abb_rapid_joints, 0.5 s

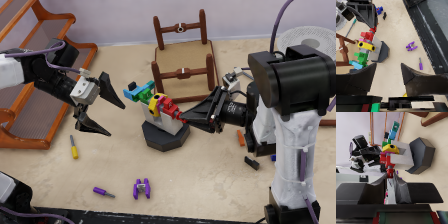R joints 12 107 21 85 -60 75, 259 -79 120, 30 95 -4, 20 -10 -97, 18. L joints -20 79 57 -48 55 84, 224 97 152, -12 -83 -55, -93 29 -23, 77. Camera -250 -196 701, 65 21 -73, 14 -98 -16
T_ROB_R: MoveAbsJ [12.3,107.4,20.7,84.5,-60.1,75.3], vmax, fine, tool0;
T_ROB_R: g_MoveTo 18.2;
T_ROB_L: MoveAbsJ [-20.0,79.0,56.5,-48.4,54.6,84.2], vmax, fine, tool0;
T_ROB_L: g_MoveTo 76.8;

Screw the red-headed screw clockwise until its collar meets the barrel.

T_ROB_R: MoveAbsJ [12.2,108.7,20.8,86.4,-60.2,79.3], vmax, fine, tool0;
T_ROB_R: g_MoveTo 0.2;
T_ROB_L: g_MoveTo 77.0;
